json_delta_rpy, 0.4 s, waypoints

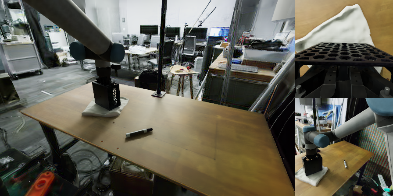R 602 173 83, 0 0 -100, -17 -99 0, 17. Camera 52 -377 425, 79 42 -44, 47 -88 1

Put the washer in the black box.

{"arm": {"position": {"x": 0.3, "y": -0.9, "z": 19.2}}}
